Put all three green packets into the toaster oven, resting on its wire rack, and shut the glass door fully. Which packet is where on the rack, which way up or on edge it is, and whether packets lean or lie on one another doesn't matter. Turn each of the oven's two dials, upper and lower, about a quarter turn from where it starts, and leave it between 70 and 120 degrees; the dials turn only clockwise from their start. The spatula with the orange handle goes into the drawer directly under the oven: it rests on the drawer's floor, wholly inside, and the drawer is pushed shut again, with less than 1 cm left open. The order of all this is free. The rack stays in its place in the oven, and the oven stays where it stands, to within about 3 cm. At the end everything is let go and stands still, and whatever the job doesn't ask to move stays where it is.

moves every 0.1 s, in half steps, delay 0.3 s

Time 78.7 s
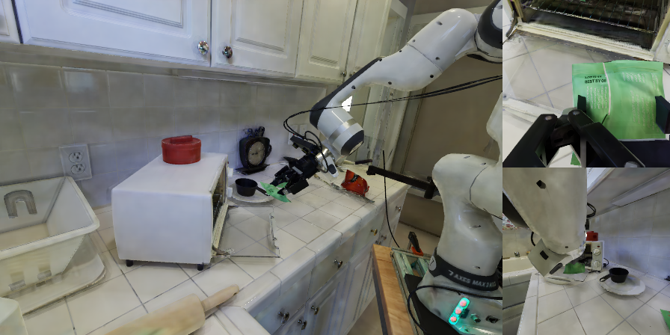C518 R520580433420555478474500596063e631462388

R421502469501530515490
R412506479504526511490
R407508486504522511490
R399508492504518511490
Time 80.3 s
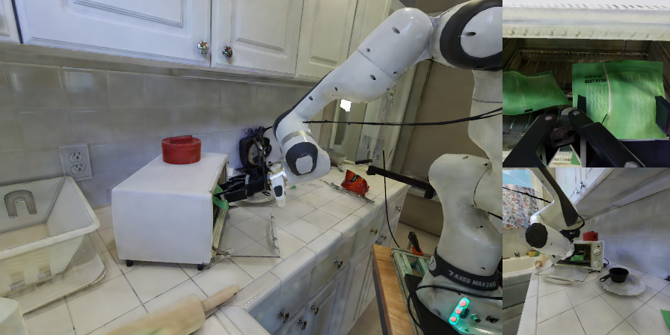C518 R474579422406534502501498600063e597470375

R460510513496506501490
R466510512496506501490
R471508511496506501490
R473508510496506501490
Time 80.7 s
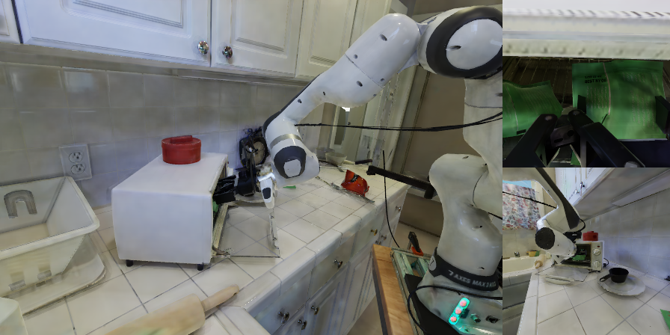C518 R467580422406533501501498600063e591474373

R475508510496506501490
R475508510496506499490
R481508510
R487508511
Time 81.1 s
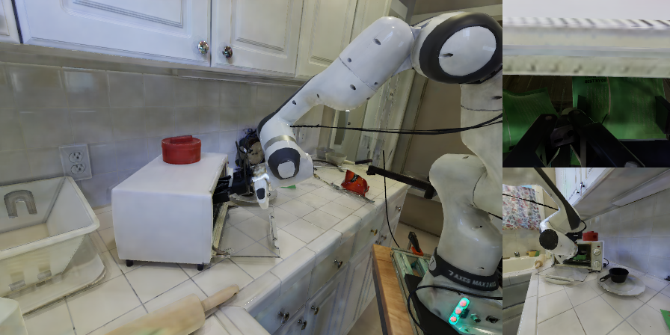C518 R463580422405533501501498600063e588476373

R493506511496506499525
R497506512496506499525
R498506510496506499525
R498504510496506499518
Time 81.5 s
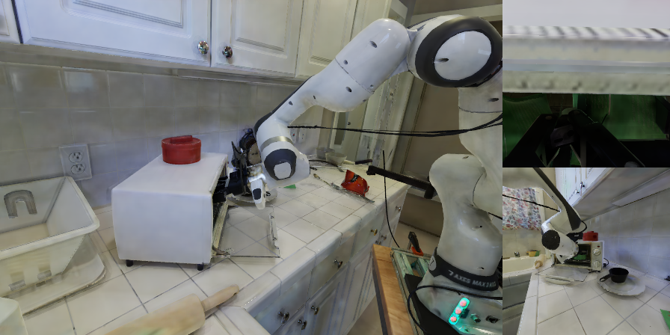C518 R461581422405533501501498600063e586477372

R498504508498504500510
R499504504
hold
hold
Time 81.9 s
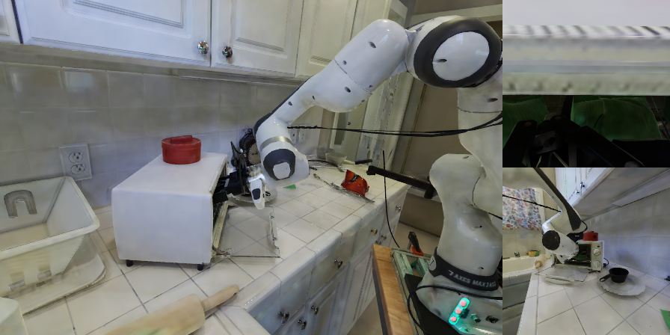C518 R460581423405533502502499600087e586477373

hold
hold
hold
hold
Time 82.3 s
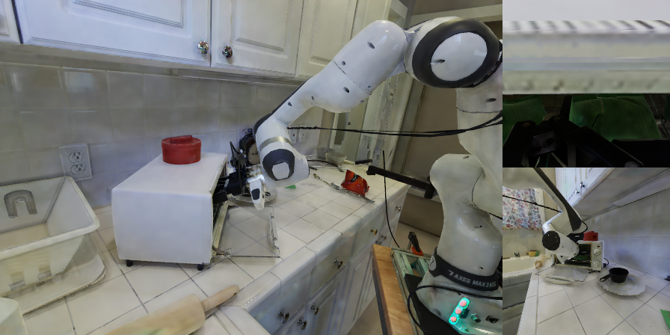C518 R460581424406533503503500600088e586477373

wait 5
R531494499
R560488498
R570486498
R592476495
R603466490
R615462484
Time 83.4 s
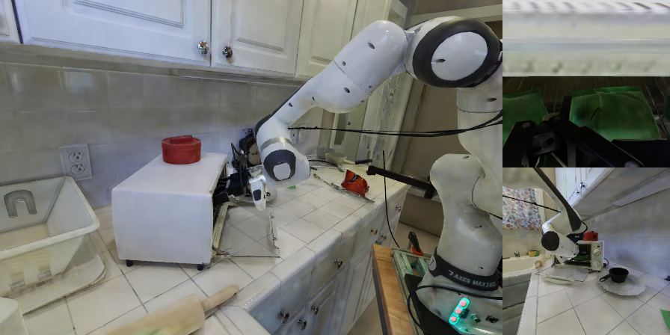C518 R464583425406534504504499600088e588476374

R597464480497496505500
R598464476497494505500
R601464473497494505500
R611466475497492505500
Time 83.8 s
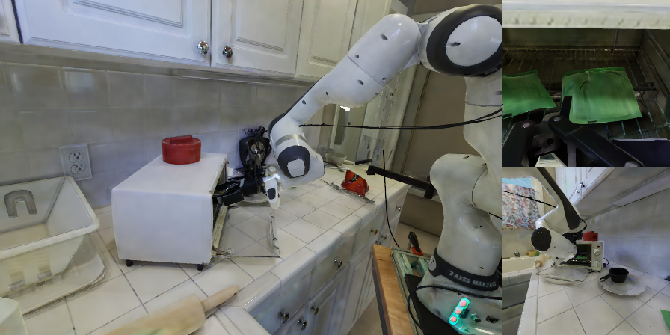C518 R474581426406535506506498600088e594472376

R594468477497494505500
R595470490497490503500
R596474502498484500500
R603478514499480496500
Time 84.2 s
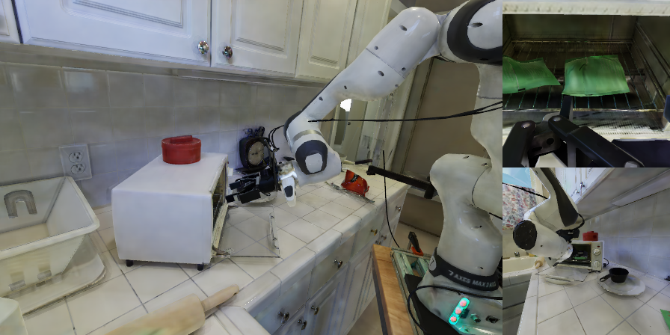C518 R486579426407535505505498600088e605467379

R584480512495486497500
R573484522494482492500
R564490532495476488500
R560498541495472485500
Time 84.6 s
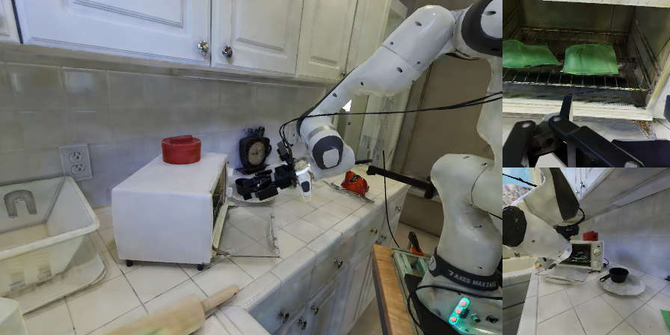C518 R498577429407537500499496600088e615464383

R556502557495470485500
R551502563496468483500
R544506558494468482500
R540516563496468481500
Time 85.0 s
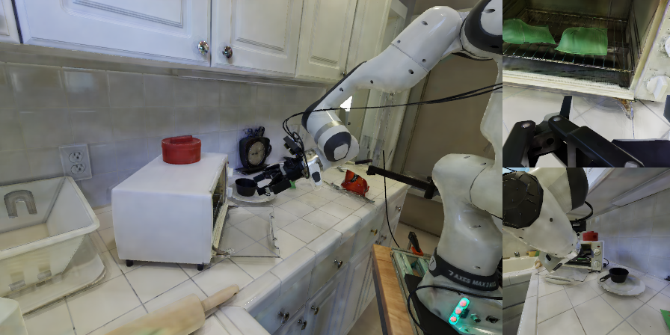C518 R507577436411544491487495599088e621463386

R540524565497466477500
R537530560497468477500
R540532565500468475500
R541534567500466473500
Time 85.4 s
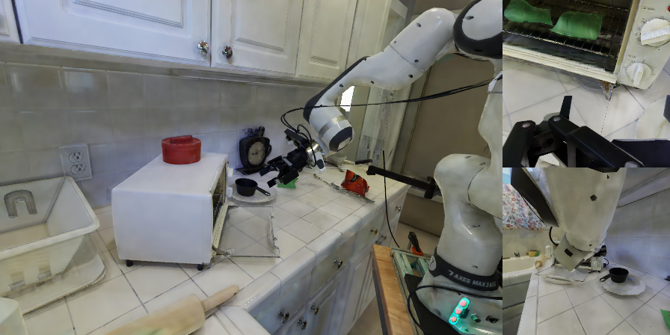C518 R514575447416550479473494596088e619464388

R542532564500468473500
R545530568500466473500e416546542
R546530573503466472500e419552548
R544526566502466474500
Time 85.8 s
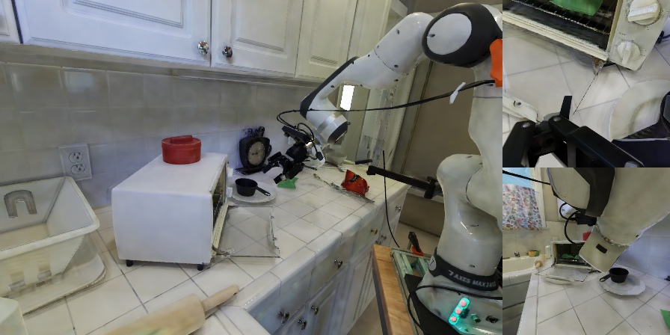C518 R520577458425558469458493591088e609467391

R545524568504466474500
R547526571506464475500
R546524565506464477500
R549524569506464477500
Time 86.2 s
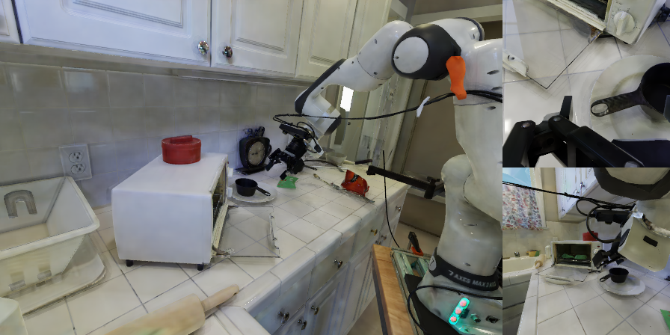C518 R526579470436567462445494583088e600473396

R551522572508462477500
R550520567507464479500
R551518572509464480500
R554518575509462478500
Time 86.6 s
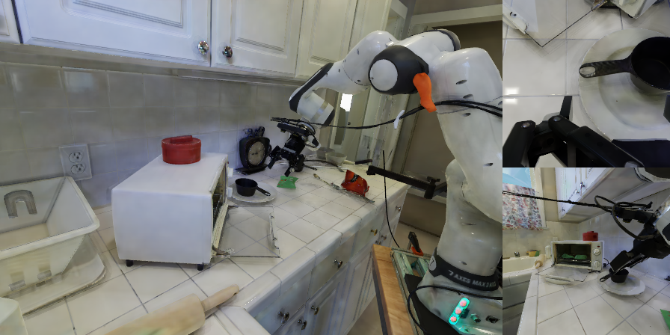C518 R531580481448575458432494574088e593480403

R552516568509464480500
R553518572509464480500
R554520575511464480500
R553518570511466480500e501560564
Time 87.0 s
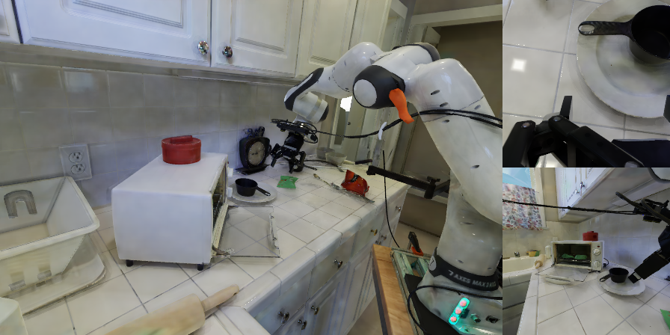C518 R537582493460581458421494561088e589487411

R557520573510466482500e506560563
R555518571510466482500
R552514566510468484500
R542510547506476485500
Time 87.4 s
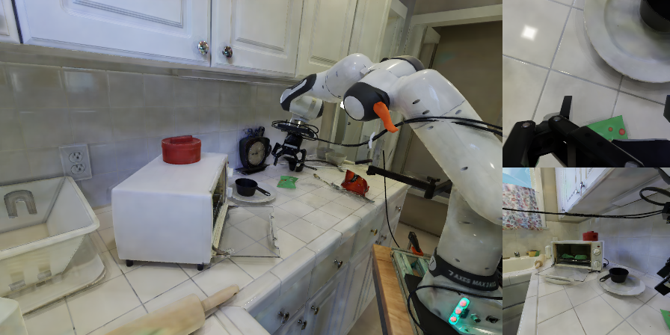C518 R543585505472587460412494548088e588495419

R537510536503478486500
R534508529503480488500
R533506526503482488500
R534506522501484488500
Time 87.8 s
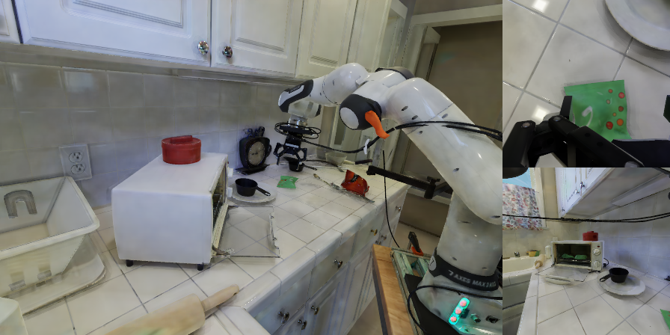C518 R548587515481591464407495536088e589501425

R531504518498488489500
R530502513498490489500
R528502511498490489500
R529502509498490489500
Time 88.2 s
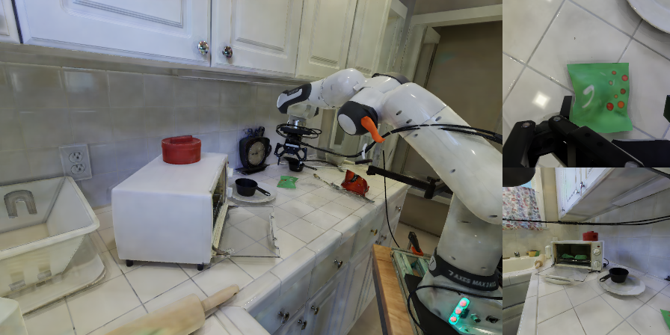C518 R551588520486593467404495528088e589505428

R527500508498490491500
R524500504498492491500
R523498497496494493500
R522498493496496493500
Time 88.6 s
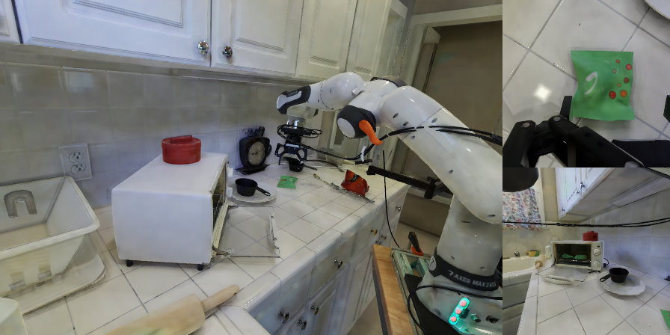C518 R552589523488594468403496524088e590508430

R521498491494498492500
R519498490494498492500
R519498490494498492500
R514498493496498493500
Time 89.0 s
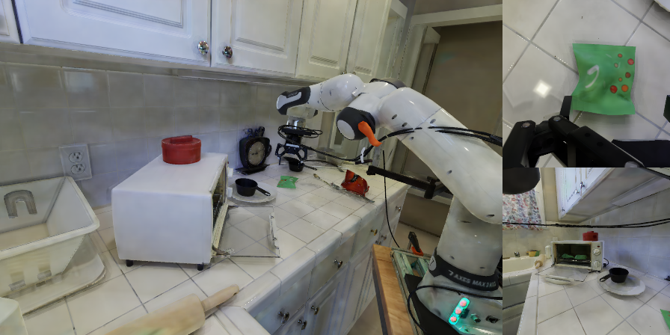C518 R553589525489594469403496522088e590509431

R509498496
R505498497
hold
hold
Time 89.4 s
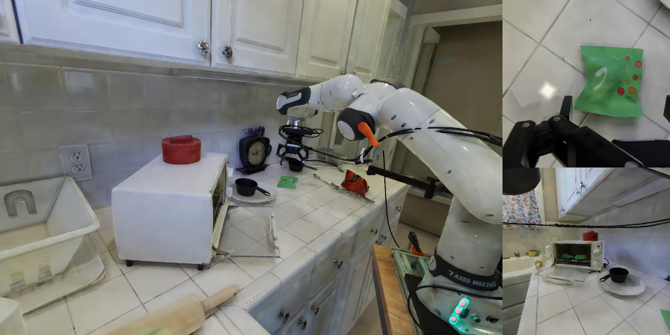C518 R555589524492594467402499521088e590509431

hold
hold
R491520494493508502500
R484542488485514505500
R479566483480518507500
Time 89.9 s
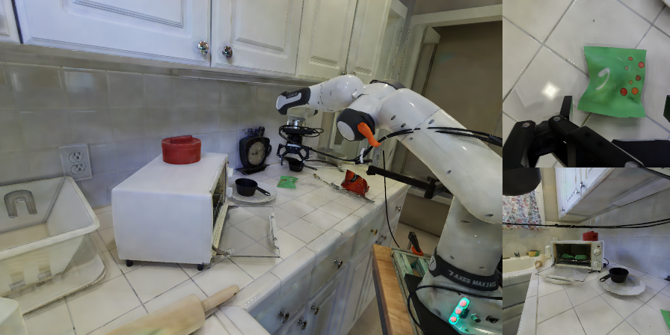C518 R555589523493594467402500521088e591510432

R477582484477520509500
R481582485484514508500
R482576488488510505500
R482556490495506505500
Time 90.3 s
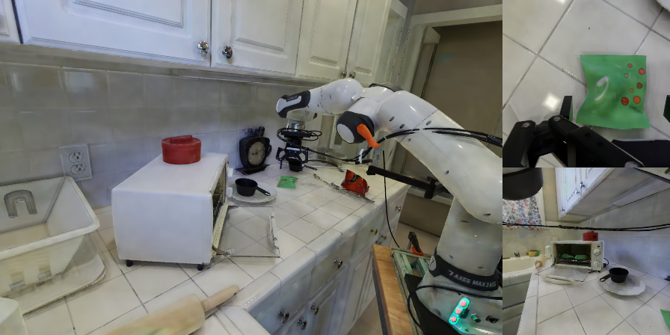C518 R554594521490591461404501527088e591513434

R479542493499504504500
R482524500503504505500
R485512505503504505500
R486506507505504505500
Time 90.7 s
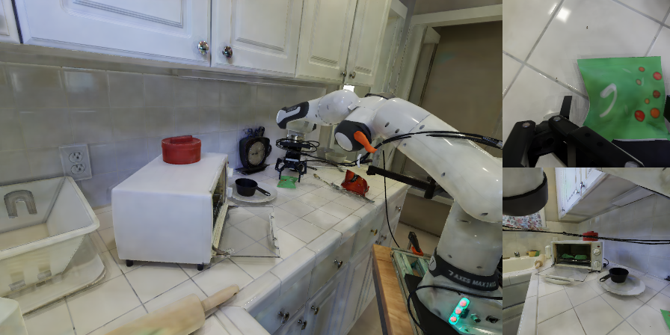C518 R553606517488588454405502530088e592519437

R486506507505504505500
R486506505505504505460
R487504503503504505460
R489506504503504503460
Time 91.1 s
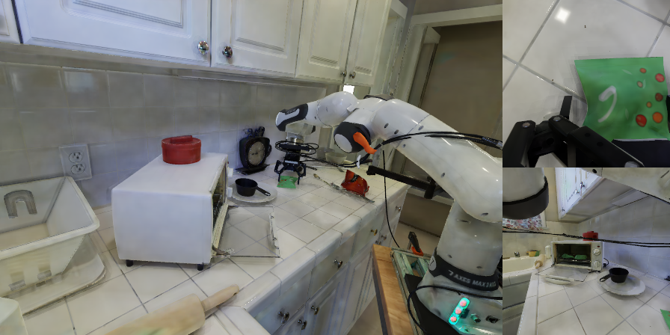C518 R553608517487588454405502530088e592520437

R489506504503504503460
R491508502503504503460
R492508500503502503460
R494508501501502502460
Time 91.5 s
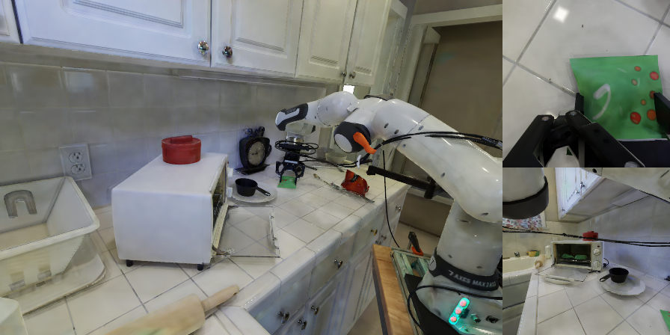C518 R552607518487588454405502531067e592520437

R496508501
R498486500
R498464500
R500436500
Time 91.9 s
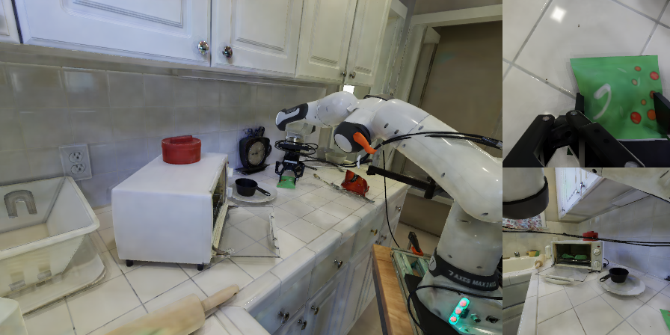C518 R551607518485588455405501531066e591520437

R500410498
R501400496
R504398493
R506424491
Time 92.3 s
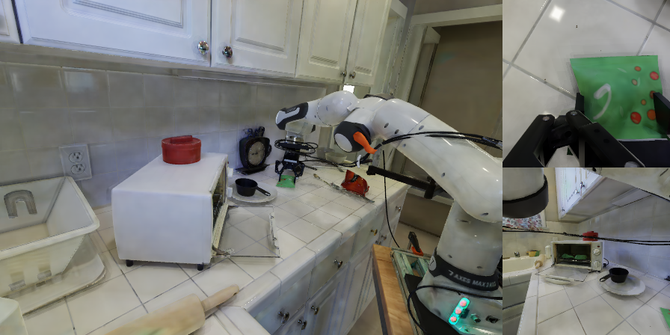C518 R551605519485588456405500532066e592519437

R510450492
R511470490
R513480491
R513482491
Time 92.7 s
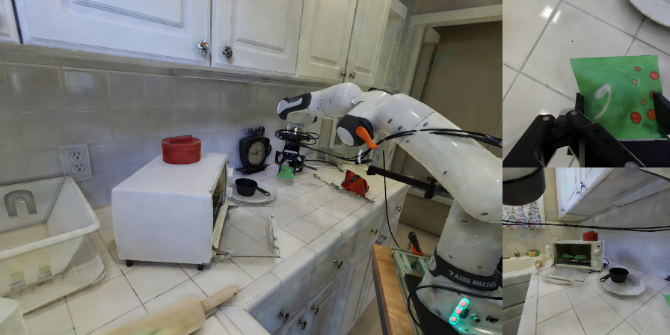C518 R550595519483589457406498533066e592515436

R513482491
R512482495
R509484498
R504488499
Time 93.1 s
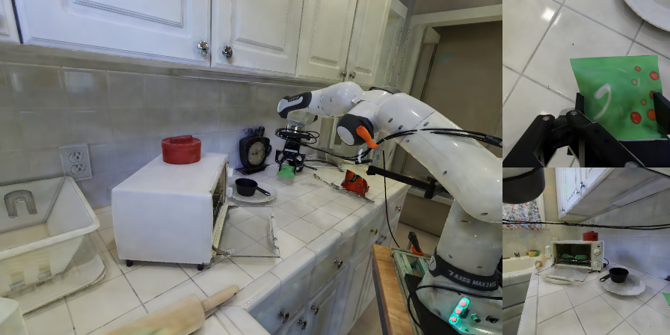C518 R550594519483588456405498533066e593514435

R502494500
hold
hold
hold
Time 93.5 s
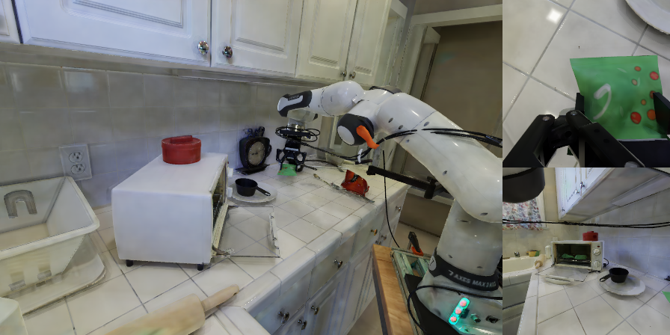C518 R551591518485588455405500532066e593514435

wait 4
R486492474495508503490
R473482448490516506490
R469478441490518506490
R458470424487522509490
R454464415487526511490
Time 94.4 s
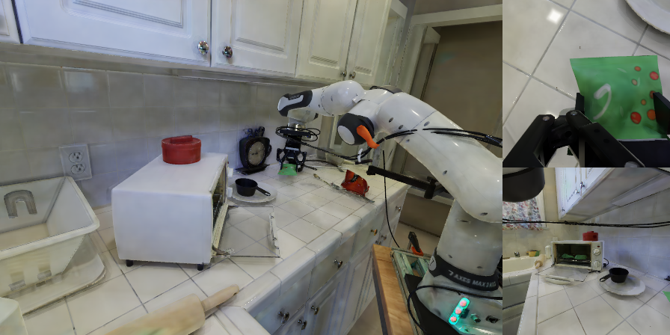C518 R551591517485588455406501533066e593513435

R452464406487532513490
R464472426491526512490
R465476422491528512490
R464478417490530514490
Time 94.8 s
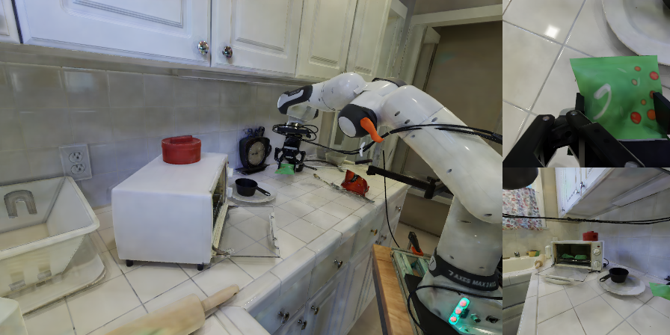C518 R546587508480584450409502540066e591506430

R460478410489534514490
R468482427491528512490
R469484423491530512490
R466486420490532514490
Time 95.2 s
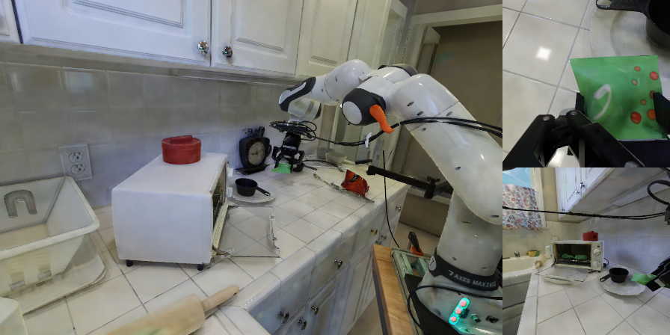C518 R540584498471580448413501550066e590497422

R462488411490536516490e536418428
R471490425493530513490e535430440
R470490419491530512490
R465490414490532516490
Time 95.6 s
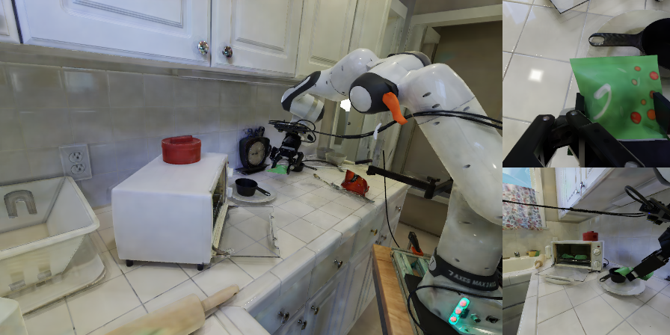C518 R535582487462576447420501559066e590489415

R459494406490536518490
R469496423492530515490
R470496419490530514490
R470494419490532514490
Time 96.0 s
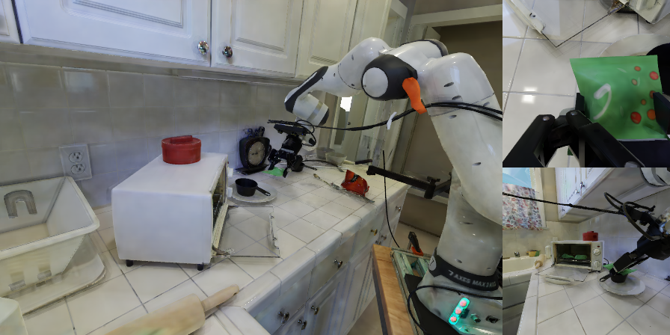C518 R529581476450570449428500570066e594481407

R464494411490536516490
R474494426493530513490
R475494422493530513490
R474492420492532515490
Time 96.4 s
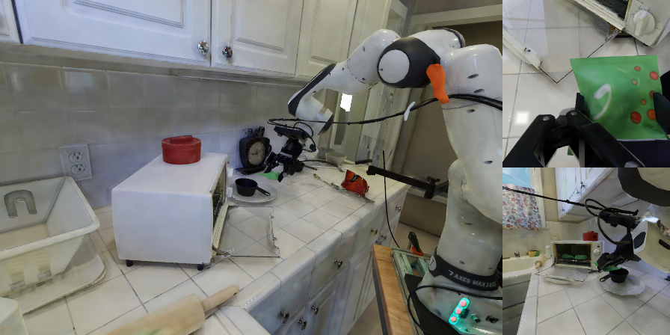C518 R524581466442565451436500576066e598476401

R469492413492536517490
R480496427493530513490
R483494424493530513490
R481494424494532515490
